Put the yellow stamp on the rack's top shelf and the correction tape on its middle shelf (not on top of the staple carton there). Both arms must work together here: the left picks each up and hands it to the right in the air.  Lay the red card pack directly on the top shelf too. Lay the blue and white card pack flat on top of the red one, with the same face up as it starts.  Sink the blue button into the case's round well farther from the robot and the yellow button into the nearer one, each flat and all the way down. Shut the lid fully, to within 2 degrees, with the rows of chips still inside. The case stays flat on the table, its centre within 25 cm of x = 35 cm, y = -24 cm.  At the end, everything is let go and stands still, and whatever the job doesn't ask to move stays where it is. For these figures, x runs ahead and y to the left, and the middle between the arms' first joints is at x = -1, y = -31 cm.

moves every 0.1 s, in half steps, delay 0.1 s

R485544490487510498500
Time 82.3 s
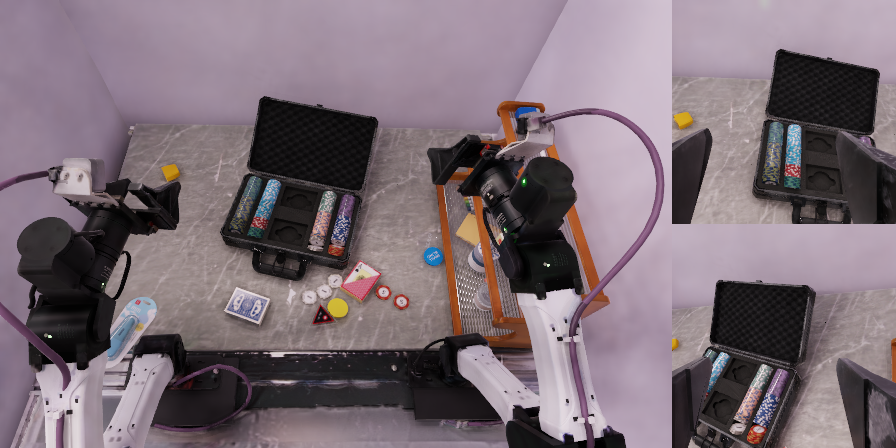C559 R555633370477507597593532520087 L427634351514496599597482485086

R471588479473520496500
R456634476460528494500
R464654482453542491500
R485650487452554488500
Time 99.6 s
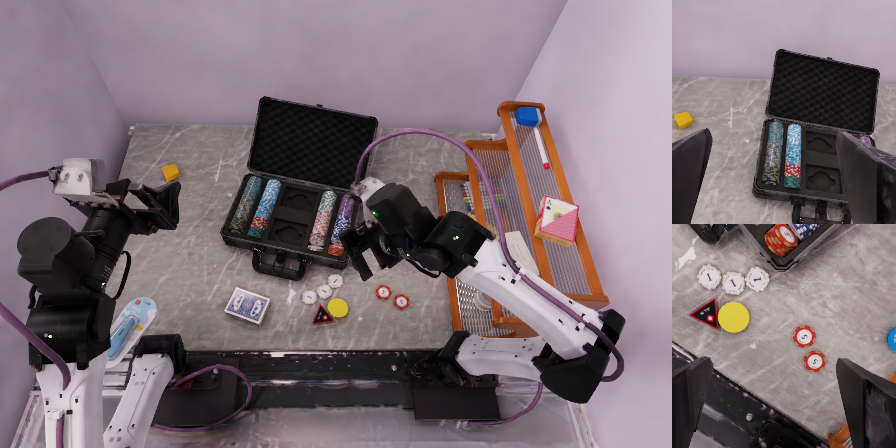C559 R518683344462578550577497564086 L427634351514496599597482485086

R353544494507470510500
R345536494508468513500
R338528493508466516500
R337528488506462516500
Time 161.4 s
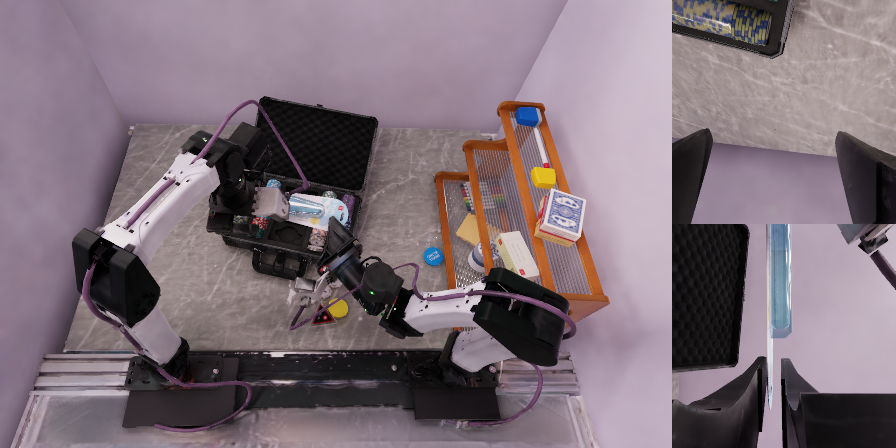C559 R506683366444497583489401489008 L445692372499599517494517402086

R669498563481584513493 L498520499
R670500561479584512493 L498520499
R669496558481584513493 L498516499
R667494555481584513493 L499508502
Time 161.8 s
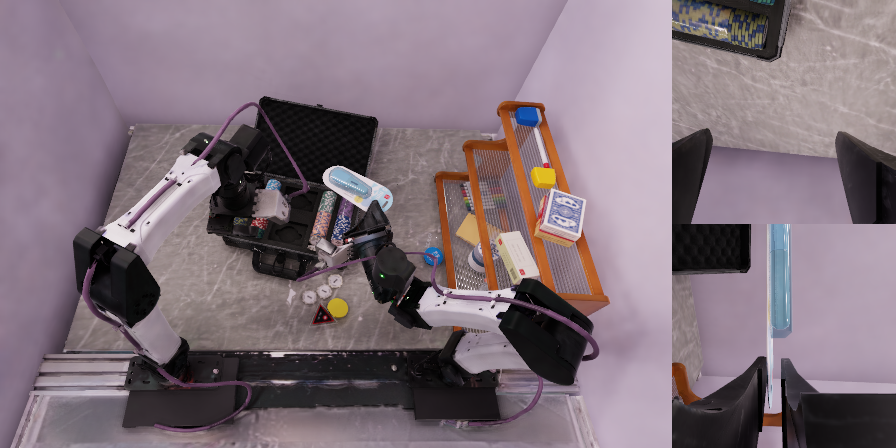C559 R527682376476501597492400499008 L446693371500599516493516401086

R664504552480582511493 L499504502
R661514550477582508493
R658518543477578508493
R651520536477576508493
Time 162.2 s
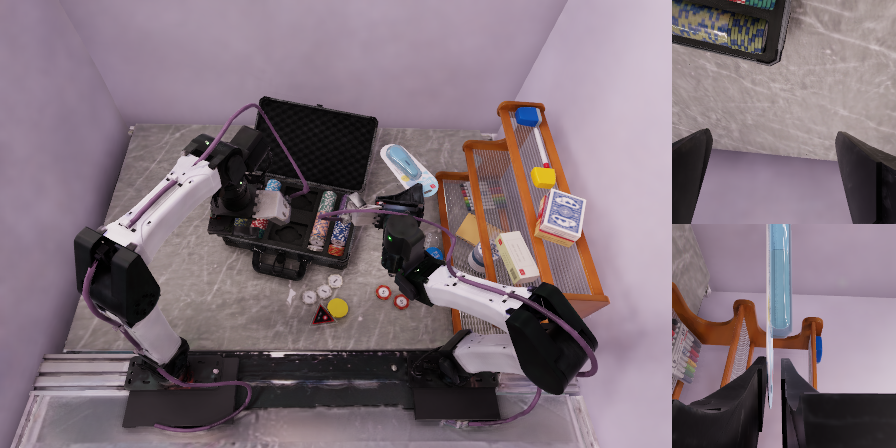C559 R552679386517507598501400507008 L446694371500599516493516401086

R643520520479570509493
R636520508481566509493
R631522495483560507493
R628526485483558507493
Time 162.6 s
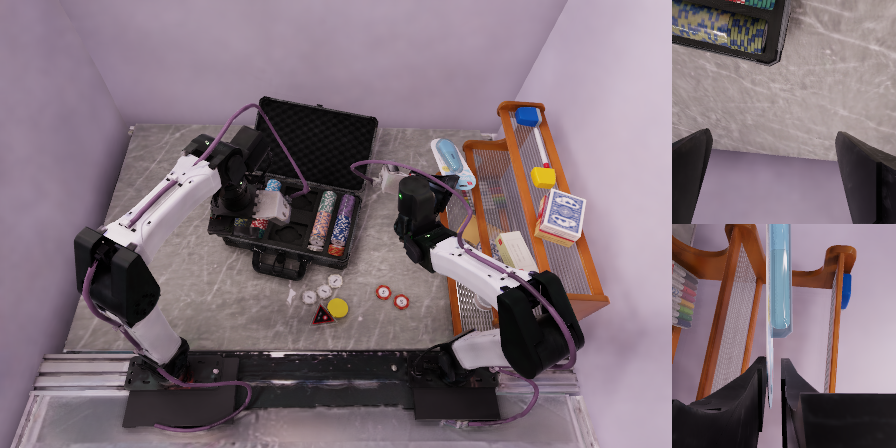C559 R574679392549516586510401513008 L446694371500599516493516401086

R625526476483554507493
R621524471485554507493
R583520473488538504493
R545516478492524501493
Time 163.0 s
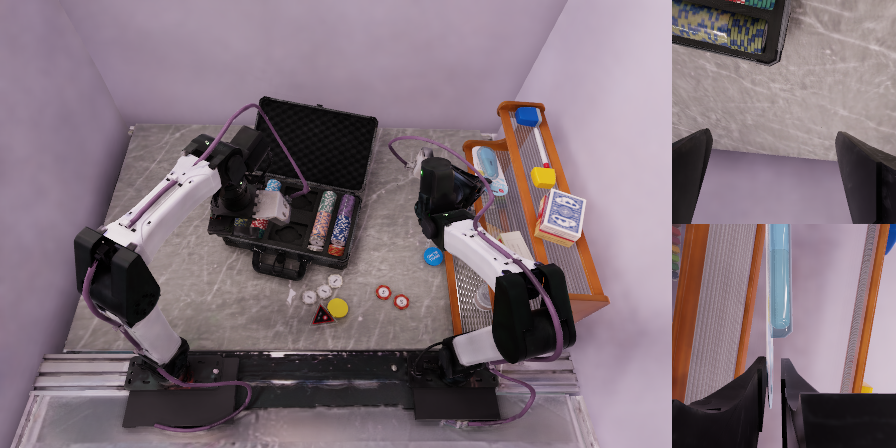C559 R593681391569524569518403515008 L446694371500599516493516401086

R513510482493512500493
R502504487496506499493
R501500488497506498493
R501500488498506499493
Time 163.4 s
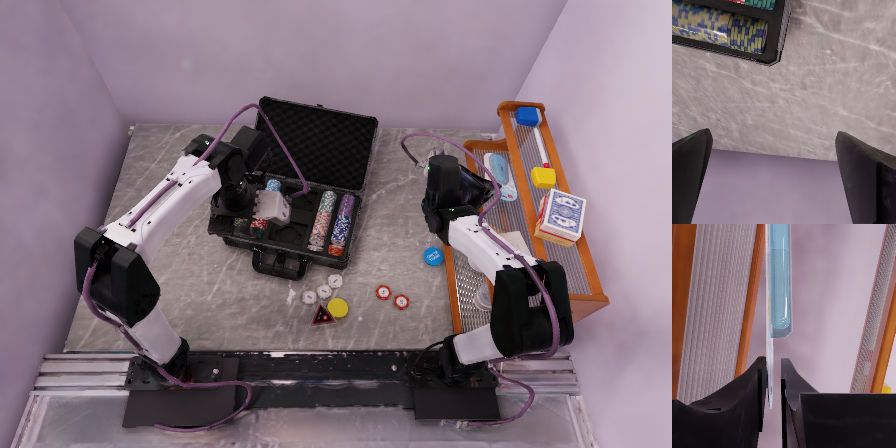C559 R597683390572526564520404517008 L446694371500599516493516401086

R500500490
R499498494
R497498498
hold
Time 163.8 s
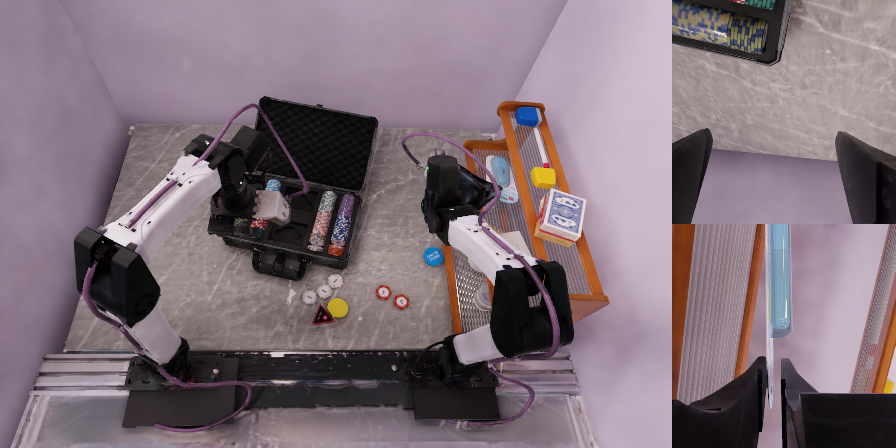C559 R598683389574527562520404517008 L446694371500599516493516401086

hold
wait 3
R514516498498498499493
R527530497497498498493
R527530497
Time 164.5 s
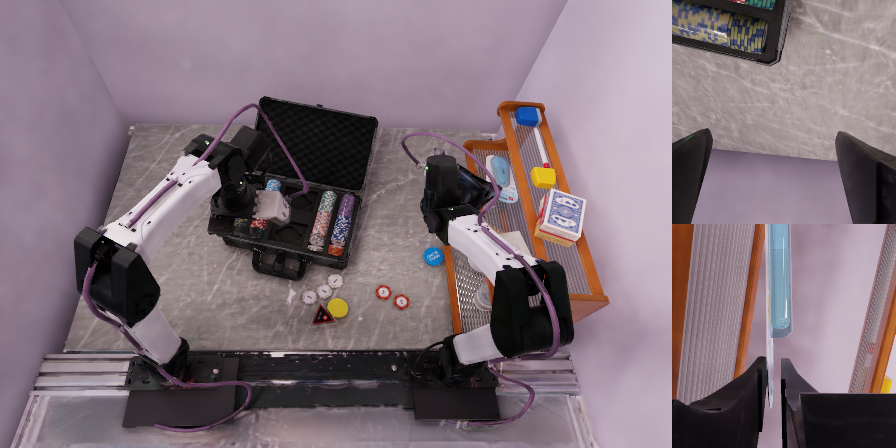C559 R597683388574526562520403517008 L446694371500599516493516401086

R523544499494498498493
R512546504493496500493
R507544505494494501493
R506530502496494499514
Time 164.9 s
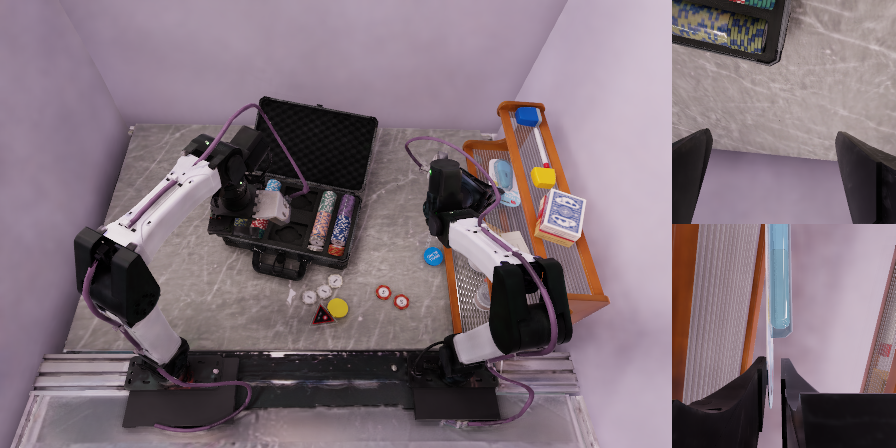C559 R600687388575526561520403517008 L446694371500599516493516401086

R506512502500494500514
R509506509496496509521
R509510511487498518510
R509510511487498518507
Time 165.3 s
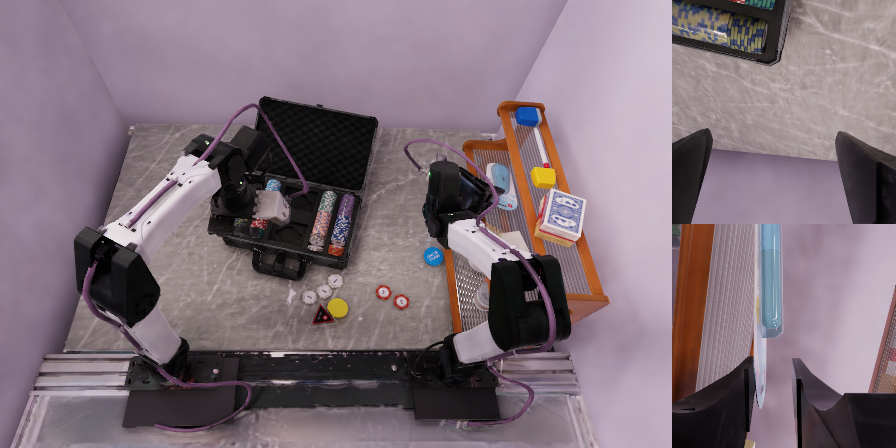C559 R600688389575527561520404518026 L446694371500599516493516401086

R509516511482498526506
R509536504471498531506
R509540501472498526500
R509542494470498532506
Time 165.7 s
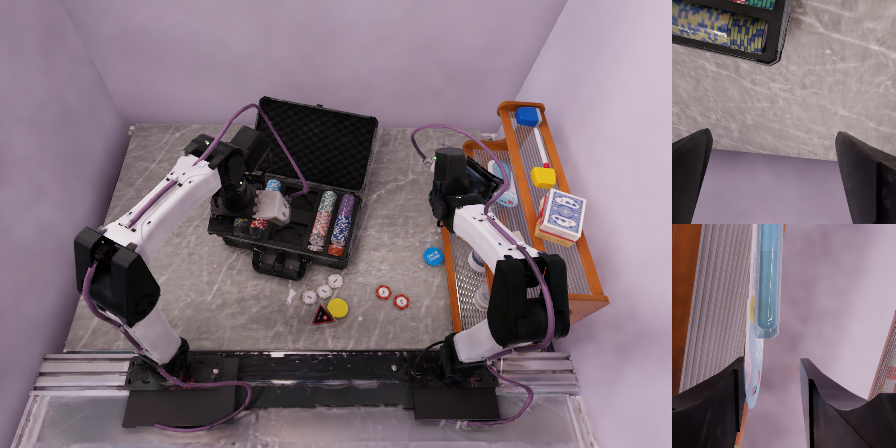C559 R602686391572537558530407522035 L446694371500599516493516401086

R506548487466498535506
R505540489472498529500
R503534490479498522500
R498534486485496514500
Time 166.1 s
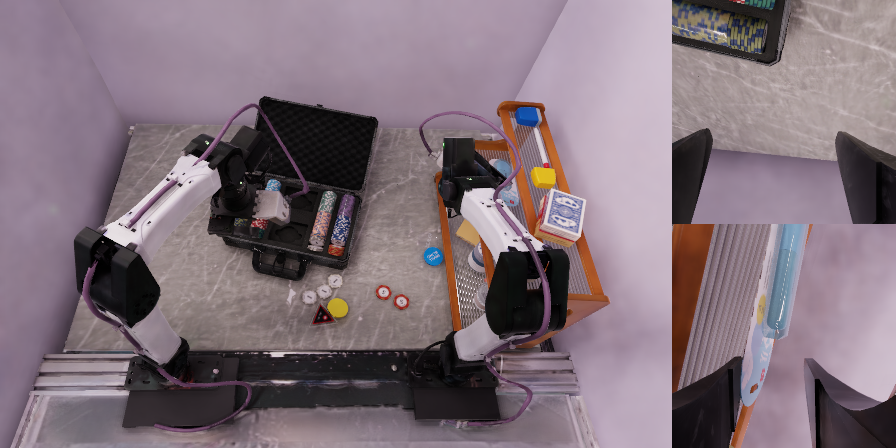C559 R603688392568551553541414530040 L446694371500599516493516401086

R498528489489496509500
R502520494493498507500
R502516497495498507500
R502514497497498505500
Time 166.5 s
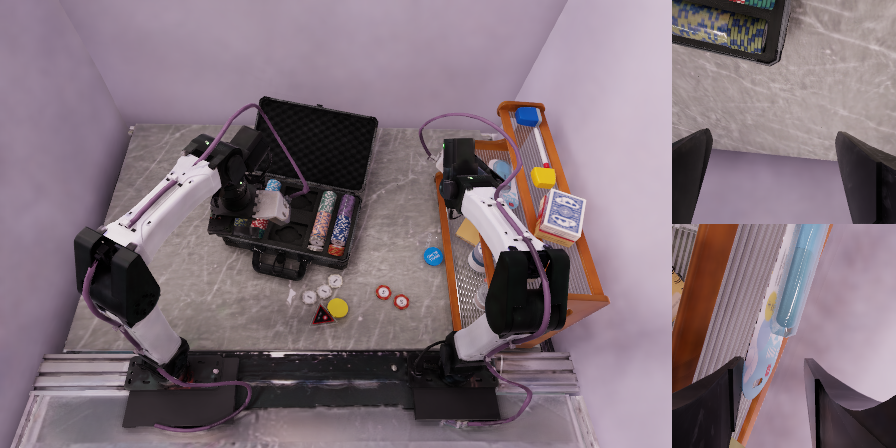C559 R602690390566555551543417534040 L446694371500599516493516401086

R501510498
R501508498
R501506498
R502504497
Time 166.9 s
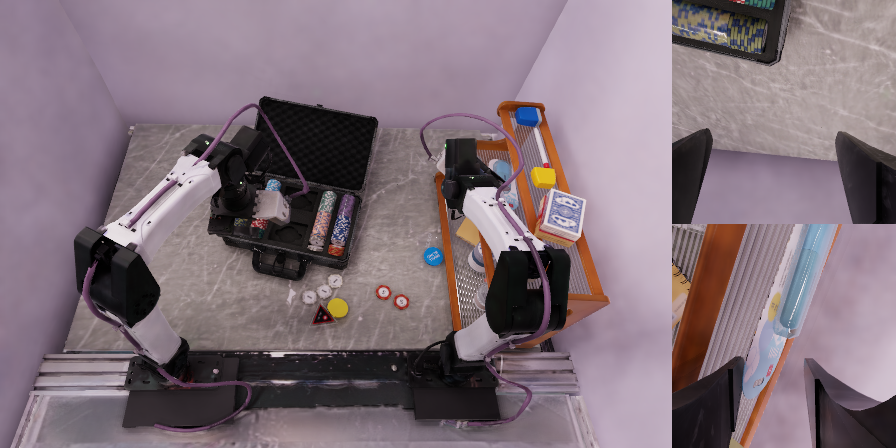C559 R603691391564557551545418535040 L446694371500599516493516401086

R502504497
R500504497
hold
hold
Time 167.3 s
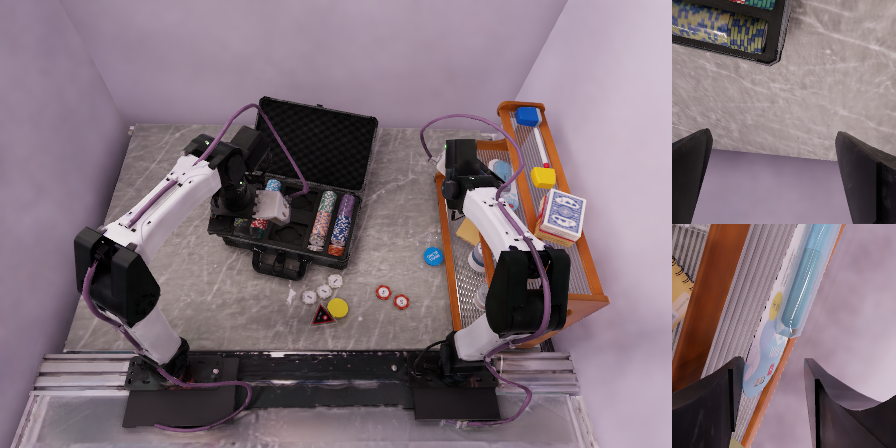C559 R603692390564558551545418536040 L446694371500599516493516401086

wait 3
R502496501
R491494491 L539512476501488488500
R482492480 L578526452501478474500
R474488474 L611536434502468462495
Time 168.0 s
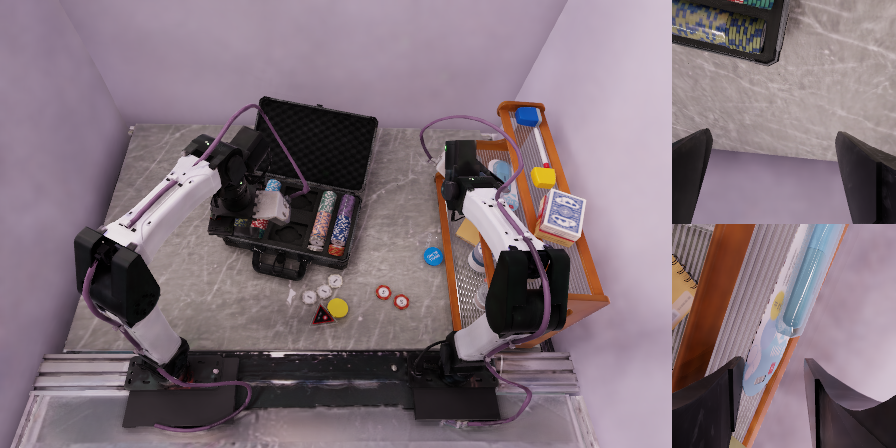C559 R603693390564558551545419537040 L446695370500599515496515401086

R469482468 L640534430506464453495
R468476465 L652528438509460445492
R471478462503506500500 L655528443510456444500
R465482466500506500500 L659530446509454443494
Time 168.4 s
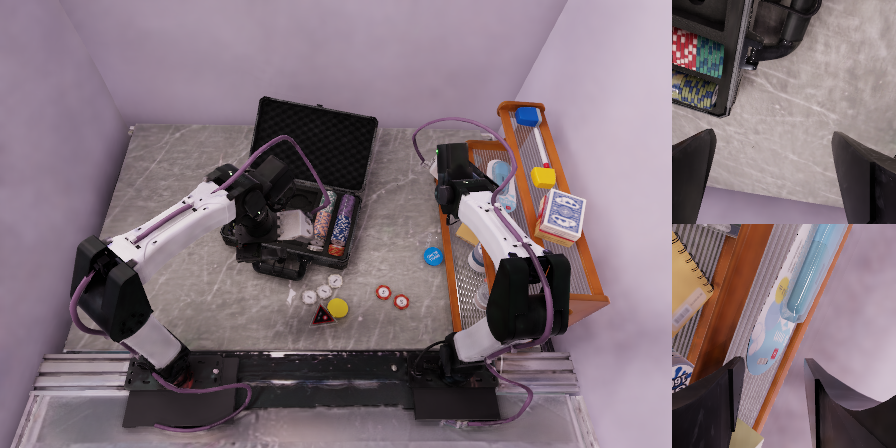C559 R598692388563558553545418537040 L462703358512598515510514401079

R458486473498506499500 L660528447507452441500
R439488482498506499500 L663532449507452441495
R422486489501506498500 L663536449506450443500
R411486494501508498500 L663532449507450441494
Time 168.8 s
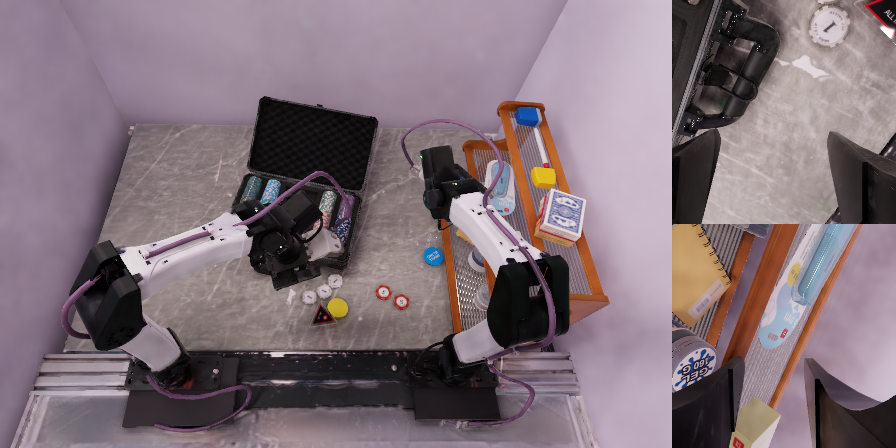C559 R590692385562559552545419538040 L481711346527594519530511405073

R410490488500510497500 L663528453509450443500
R446490484500512497500 L646536466510454448495
R478488482501512496500 L629542476509458453500
R505484482501512496500 L600544497509466460500
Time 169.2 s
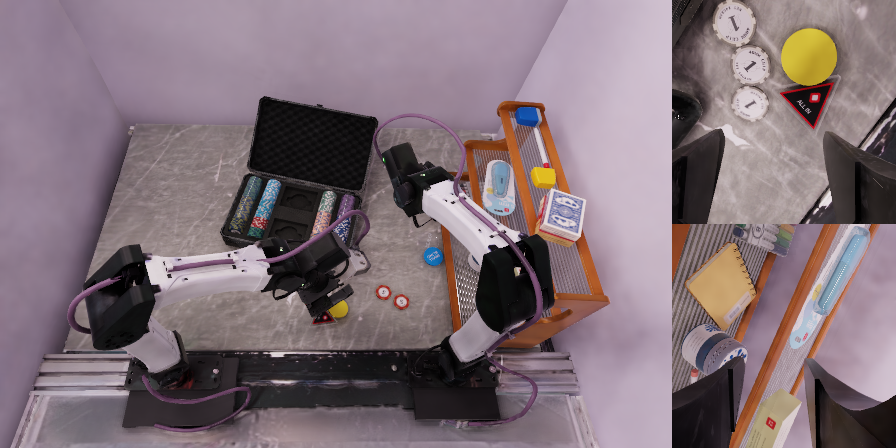C559 R575692386561560553545420539040 L500719335540588526547504412068

R511480488502510494500 L577542513511474464500
R509480491503506495500 L559520520511482471500
R508480496503506495500 L548500519512490476500
R506482499502504497500 L541484514511494481500
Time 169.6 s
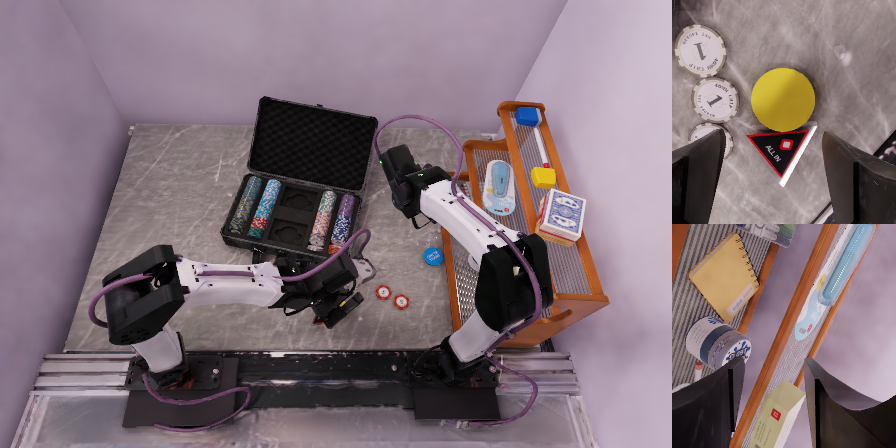C559 R576692384563559551546419538040 L506728335545584531557500417067

R503486500 L535482510509496484500
R501494498 L529486508508496486500
L525488506508498489500
R501504498 L521490505507498490500
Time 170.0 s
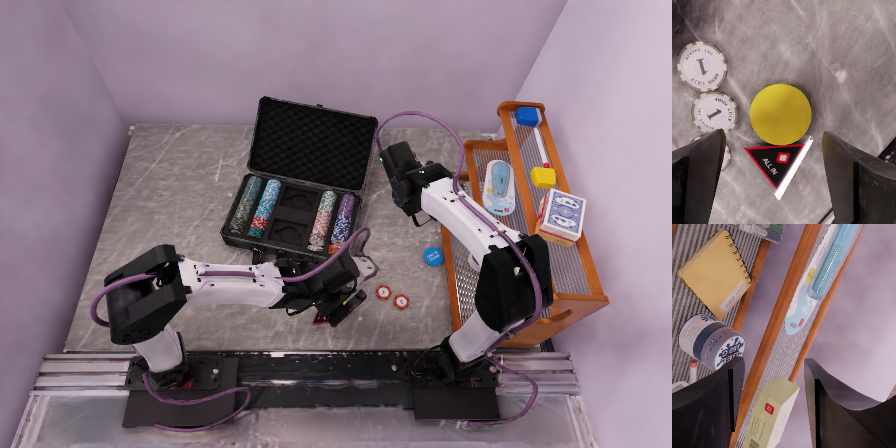C559 R576690384564558550545418536040 L510726336549581534558499419067

R500504500 L513494502505500493500
R500504500 L506498502
R500504500
R500504500
